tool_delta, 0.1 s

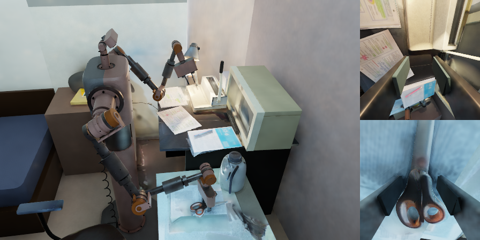R 144 1184 921, 9 100 4, 36 0 -93, 51. L 78 832 1692, 36 93 5, 92 -37 13, 35. Camera 1071, 0 56 83, 100 0 0

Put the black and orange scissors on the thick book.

R500500500500500500494 L502497501500500500499
